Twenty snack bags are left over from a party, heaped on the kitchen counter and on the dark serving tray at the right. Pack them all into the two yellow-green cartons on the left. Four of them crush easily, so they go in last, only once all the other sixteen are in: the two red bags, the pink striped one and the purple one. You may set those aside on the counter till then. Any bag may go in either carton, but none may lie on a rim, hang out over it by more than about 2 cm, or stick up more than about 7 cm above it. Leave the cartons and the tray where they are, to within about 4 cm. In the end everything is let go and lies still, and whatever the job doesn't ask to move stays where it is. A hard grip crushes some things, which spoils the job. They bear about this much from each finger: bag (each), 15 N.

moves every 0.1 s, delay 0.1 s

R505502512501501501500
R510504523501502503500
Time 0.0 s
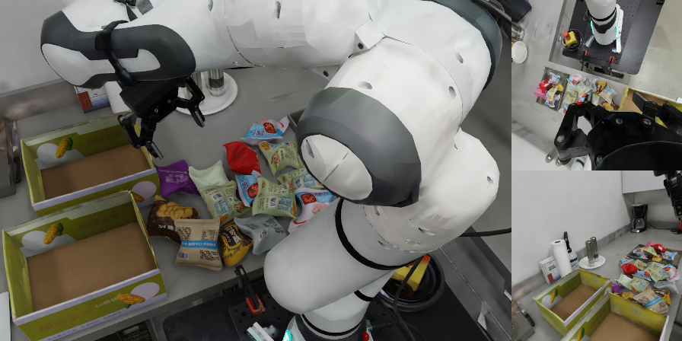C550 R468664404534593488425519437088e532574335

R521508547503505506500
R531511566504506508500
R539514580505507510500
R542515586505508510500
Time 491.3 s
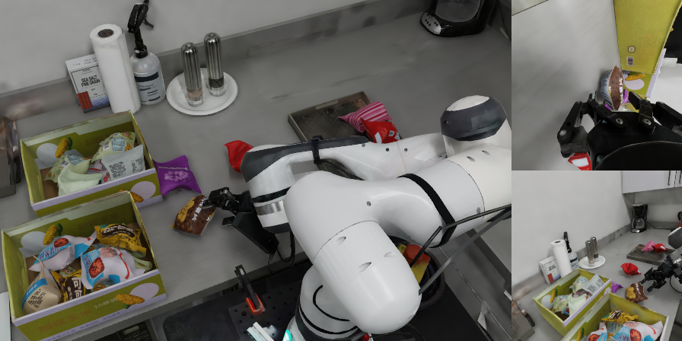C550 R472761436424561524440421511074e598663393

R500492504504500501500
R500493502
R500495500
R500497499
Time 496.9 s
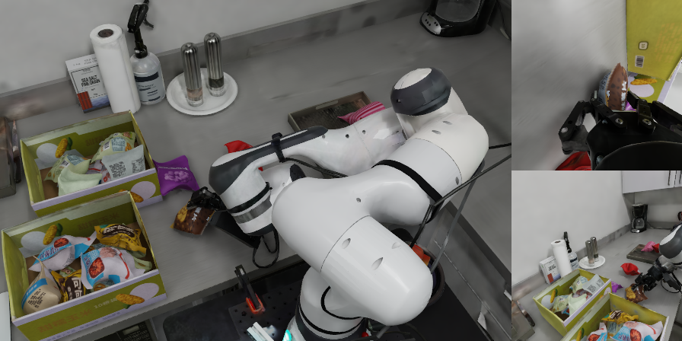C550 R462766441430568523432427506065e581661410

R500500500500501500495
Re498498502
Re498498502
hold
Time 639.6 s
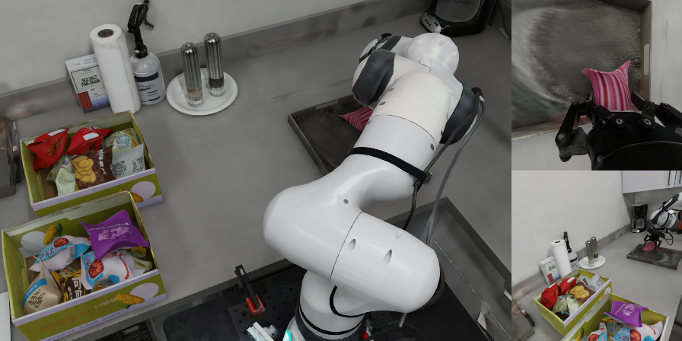C550 R584769527467592520470469590082e570649418

R500500500500500500493
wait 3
R500498499
R500497499
R500493499
R500488499
R499476499
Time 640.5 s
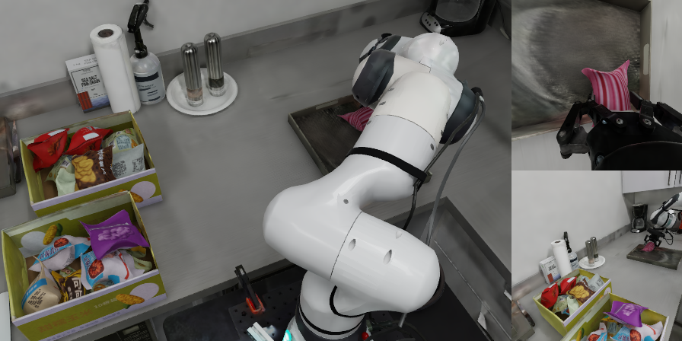C550 R584769527467592520470469590076e570649418

R499464499
R499456498
R498452496
R497464493
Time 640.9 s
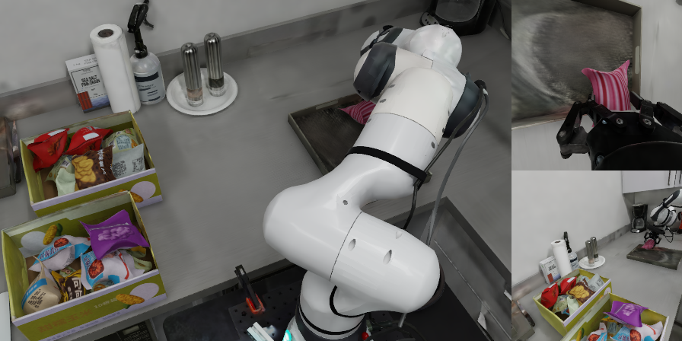C550 R585762529468592522469468590076e570644417

R496477491
R496488491
R496494492
R496495494
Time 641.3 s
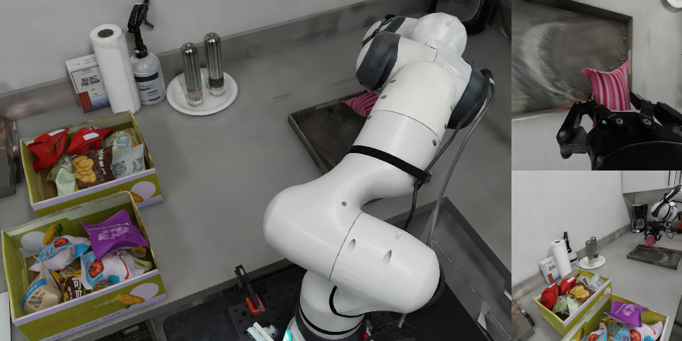C550 R585756528468592522469468590076e570639416

R497494495
R497493497
R498493498
R499495499
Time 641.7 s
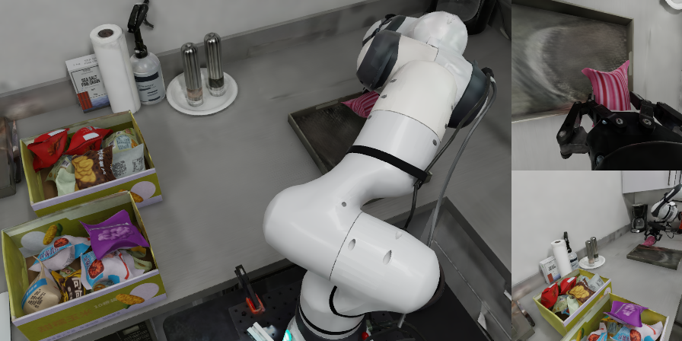C550 R584755527467592520470469590076e570638416

hold
hold
R500502500
R500502501
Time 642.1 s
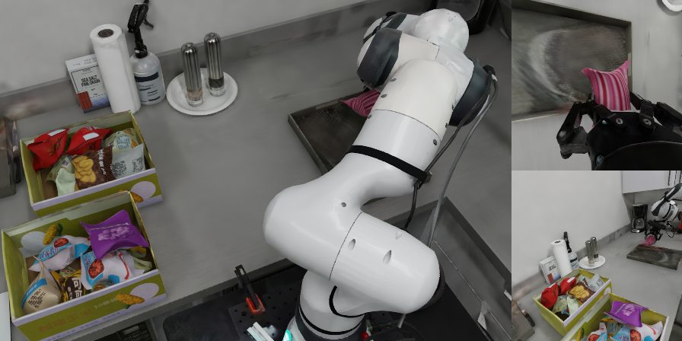C550 R584754527467592520470470590076e570636416

R500501502
R500501502
R500501502
R500501502
R500501502
R500501502
R500501502
R501501502
R501501502
R501501502
R501501502
R501501502
R490498494501497500500
R479495487501495500500
R459489471501490499500
R443482457501486499500
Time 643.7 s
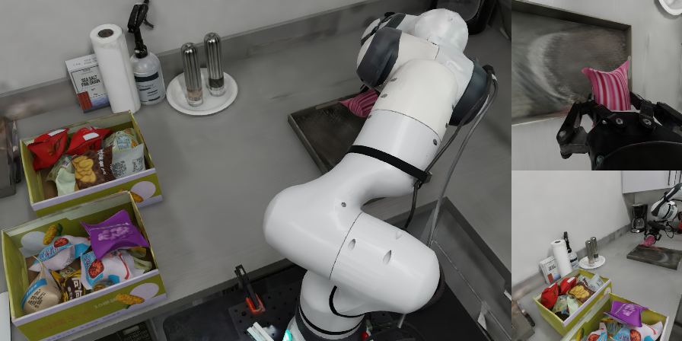C550 R580754526465592519468469590076e569635415

R431475443500482499500
R425470433500480498500
R424468427500479498500
R425468424500479497500
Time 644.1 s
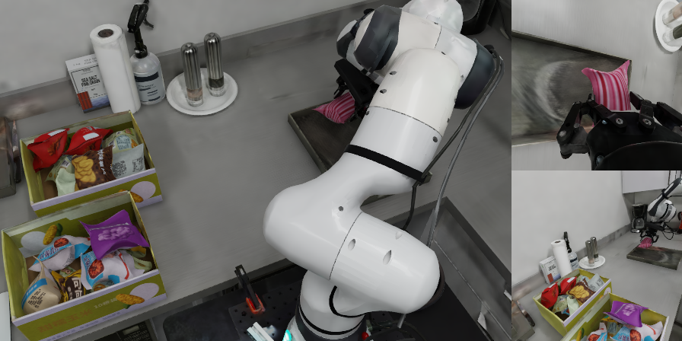C550 R559750516461591514454468583076e566623412

R427468423500479497500
R429469423500480497500
R431470425501480497500
R432471427501480497500
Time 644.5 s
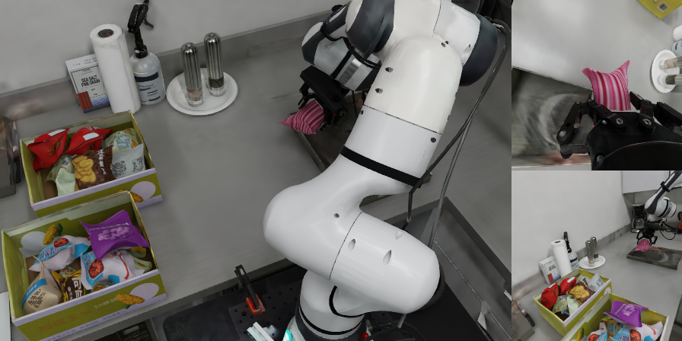C550 R533743498459591505438468572076e559607406

R432471429502480496500e462451466
R432471431502480496500e459454465
R432471433503479496500
R433471435503479496500
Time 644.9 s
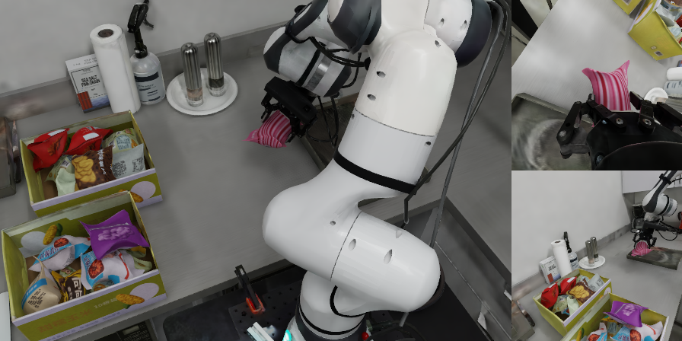C550 R509736480458591496425468558076e551596399

R434472436503480496500
R436473438503480496500
R436473439503480496500
R436473440503480497500
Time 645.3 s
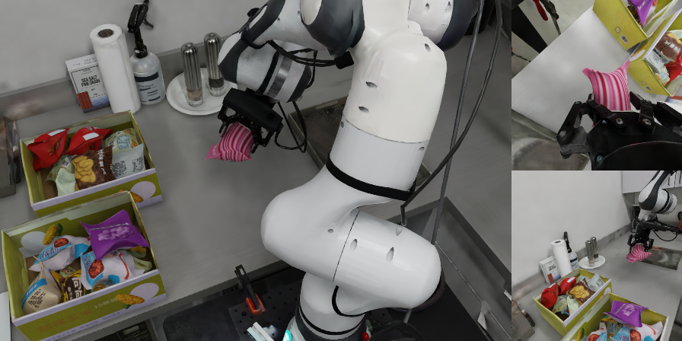C550 R484728462460591487415468541076e541588392

R436473441503480497500
R436474441503479497500
R436474442502479497500
R435474443502480497500
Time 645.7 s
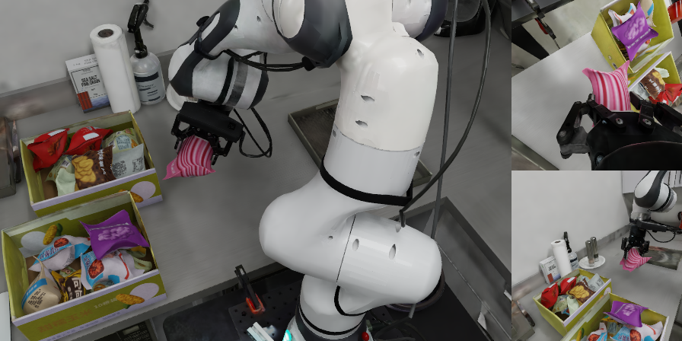C550 R460722445463591481408467522076e531583385

R434473444502481497500e470489472
R433473445501482497500
R431472447501482497500
R430472449501482498500
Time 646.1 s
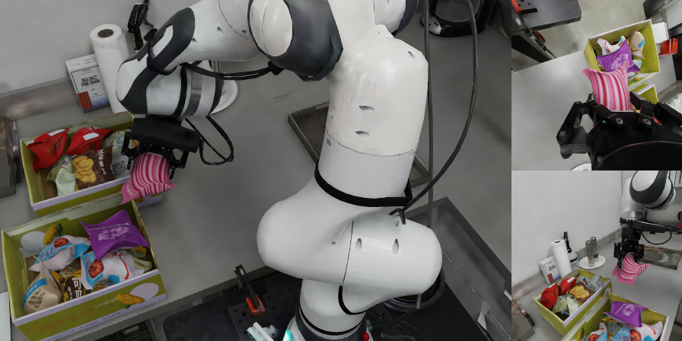C550 R438715427468591474405467501076e523581380

R430473451501481497500
R429475451501481498500
R426484452500482498500
R424494452499484499500
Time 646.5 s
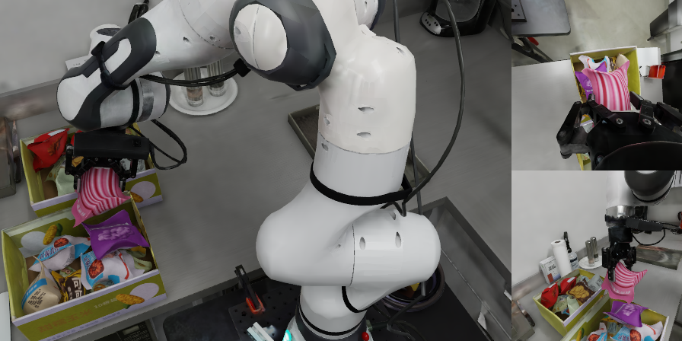C550 R416707410475592470407469481076e516582379

R430514458499489499500e460530533
R437531465498495499500e455536534
R451553477
R459567485
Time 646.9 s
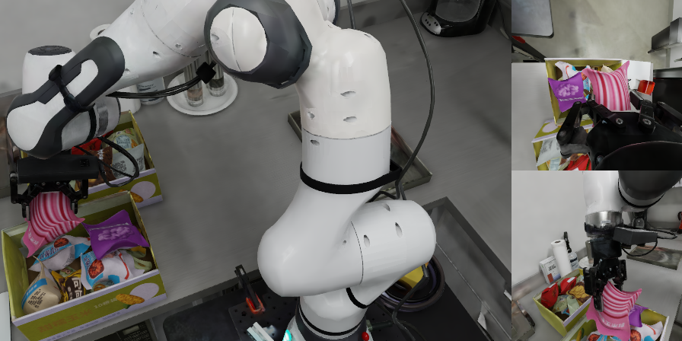C550 R396709394480592467410469470076e506588385

R471577494
R479581499
R485574504
R488564505
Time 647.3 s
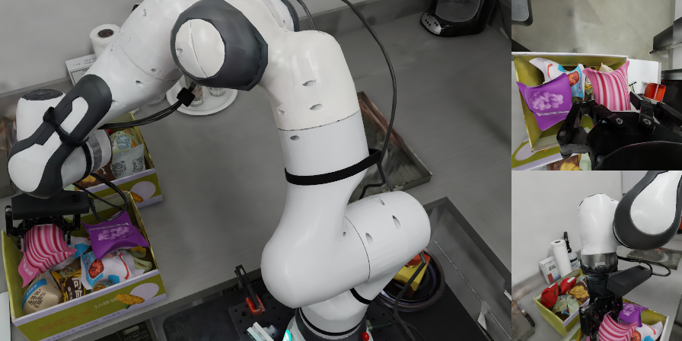C550 R389730390480592465410469470076e495600394

R490541506502501500512
R491522506502501500512
R491507506503500500509
R493501506503500500500
